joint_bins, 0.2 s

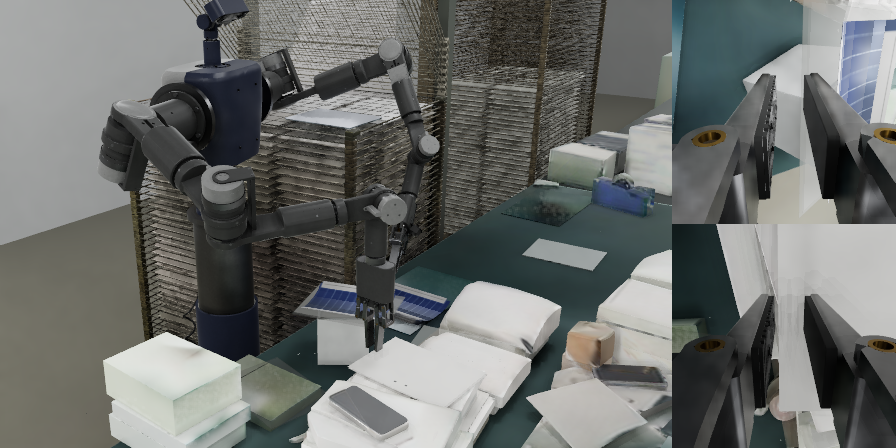R joints -22 61 22 -72 69 94 -31, 538 -313 156, 0 1 -100, 94 -35 0, 16. L joints -23 80 65 -89 143 30 32, 477 57 179, 1 -70 -71, -1 -71 70, 14. Camera 943 -1677 951, -32 88 -34, 94 34 0

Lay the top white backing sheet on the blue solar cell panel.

128 128 128 128 128 128 128 56 128 128 128 128 128 128 128 53
